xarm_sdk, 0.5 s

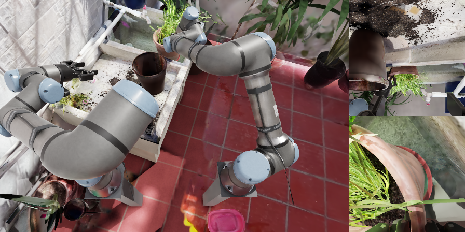R 814 -22 176, 21 30 -93, -81 -47 -34, 13. L 452 364 397, 68 -49 -54, 58 81 0, 83. Camera -183 -19 1080, 48 0 -88, -1 -100 -1
right.set_servo_cartesian([813.6, -21.8, 175.8, -160.2, 8.5, -56.7])
right.set_gripper_position(128)
left.set_servo_cartesian([452.1, 364.2, 396.6, 179.9, 57.0, 144.4])
left.set_gripper_position(802)

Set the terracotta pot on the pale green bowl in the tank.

right.set_servo_cartesian([863.5, -45.8, 174.6, -160.3, 8.5, -56.7])
right.set_gripper_position(0)
left.set_servo_cartesian([452.1, 364.1, 396.6, 179.8, 56.9, 144.5])
